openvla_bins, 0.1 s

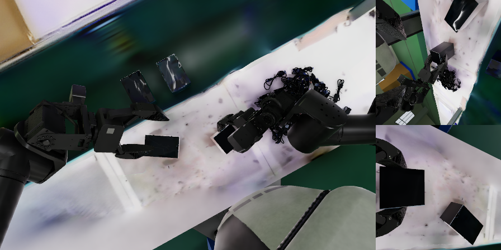R 127 47 815, -38 35 86, -63 -78 4, 68. L -59 23 597, 82 8 57, 43 -75 -51, 92. Camera 890, 0 -4 -100

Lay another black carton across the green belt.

128 128 123 127 127 127 167 128 128 128 128 128 128 255
